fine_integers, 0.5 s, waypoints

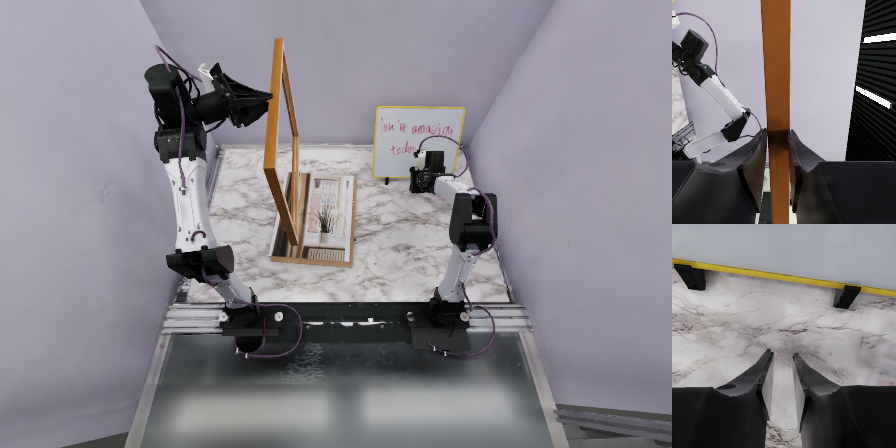R 502 -285 50, 66 12 -74, 15 -99 -2, 19. L 357 187 557, 52 -85 0, 0 0 100, 20. Camera -187 38 959, 49 -1 -87, 0 -100 1
50247,-28529,5017,-28568,-2004,-10972,1938,35703,18671,55667,15273,4324,4325,2004

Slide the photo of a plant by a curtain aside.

49588,-21150,7959,-27841,-4373,-10834,1184,35684,18625,56568,15298,4555,4097,0
